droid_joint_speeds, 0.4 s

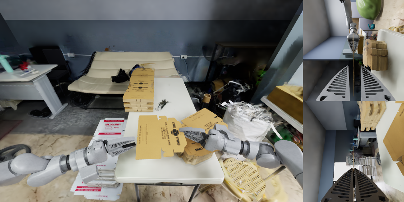R joints -54 -38 8 -81 95 -79 34, 448 -124 250, 36 93 0, 0 0 -100, 1. L joints 48 82 46 -100 55 -34 52, 388 111 245, 37 -93 0, 0 0 -100, 32. Base. Camera 52 25 716, 81 0 -59, 0 -100 0

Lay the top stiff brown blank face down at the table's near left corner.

[0.00, 0.00, 0.00, 0.00, 0.00, 0.00, 0.00, 1.00, 0.25, -0.13, -0.36, -0.09, -0.05, 0.00, -0.24, 1.00, 0.000, 0.000, 0.000]
